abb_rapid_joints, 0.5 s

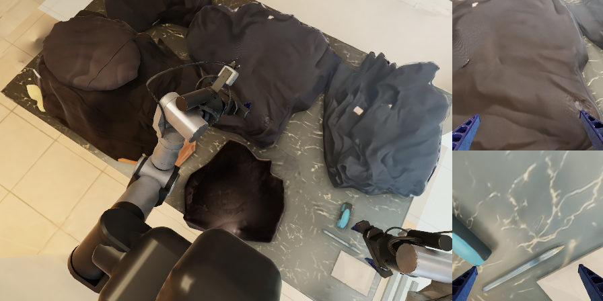R joints -27 -65 2 -100 -74 98 -35, 361 -373 53, 14 10 -98, -57 -81 -17, 102. L joints -43 22 12 -119 21 99 83, 539 219 213, 80 -13 -58, -15 -99 1, 103. Camera 141 11 981, 26 17 -95, 53 -85 0
T_ROB_R: MoveAbsJ [-26.8,-65.4,2.4,-99.6,-74.1,98.4,-34.9], vmax, fine, tool0;
T_ROB_R: g_MoveTo 102.2;
T_ROB_L: MoveAbsJ [-43.5,21.5,11.5,-118.7,21.1,99.4,83.4], vmax, fine, tool0;
T_ROB_L: g_MoveTo 103.4;

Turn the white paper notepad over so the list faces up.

T_ROB_R: MoveAbsJ [-24.0,-70.5,1.6,-83.1,-86.7,99.3,-22.4], vmax, fine, tool0;
T_ROB_R: g_MoveTo 103.0;
